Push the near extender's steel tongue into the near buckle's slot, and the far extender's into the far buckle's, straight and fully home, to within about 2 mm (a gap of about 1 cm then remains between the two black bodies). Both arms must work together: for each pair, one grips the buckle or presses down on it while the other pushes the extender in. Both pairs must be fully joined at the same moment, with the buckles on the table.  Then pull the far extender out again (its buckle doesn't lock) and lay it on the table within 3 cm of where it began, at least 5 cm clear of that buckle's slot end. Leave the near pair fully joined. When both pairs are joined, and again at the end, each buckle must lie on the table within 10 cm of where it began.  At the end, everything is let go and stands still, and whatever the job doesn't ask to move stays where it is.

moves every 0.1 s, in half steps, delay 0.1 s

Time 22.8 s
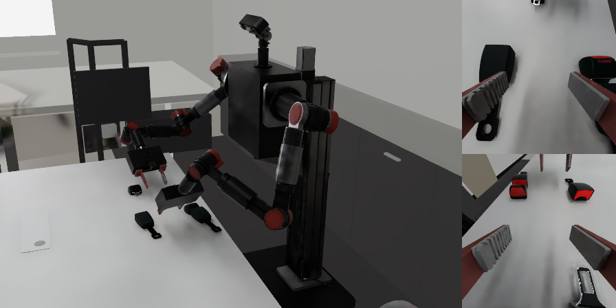C520 R423702708542557429414500449070e443673806 L441703653463572559585500553070e530675586 E500545

R402502568 L431498490502502501500
R421504557 L447498492
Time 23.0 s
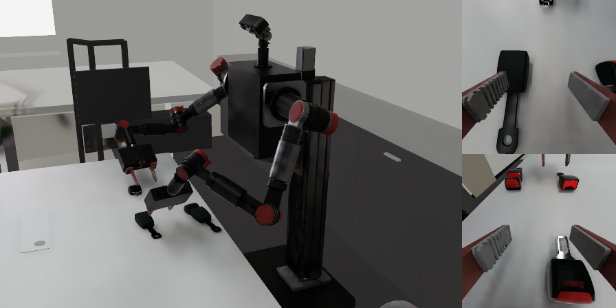C520 R412702716541557429413500451070e439670808 L433703652464572559585500552070e524672587 E500545

R436502546500504500500 L459498494500502500500
R456502530 L471498497
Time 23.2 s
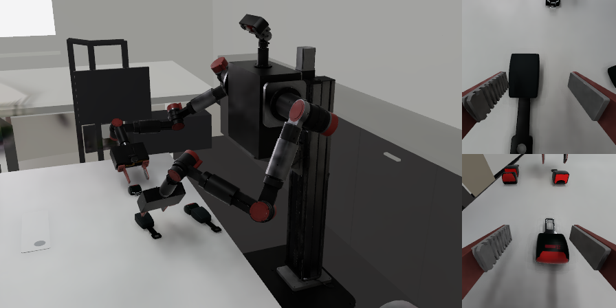C520 R404703722540557428413500451070e436667808 L428703651464572559585500552070e520670588 E500545

R471502519 L479498498
R486498509 L489498500
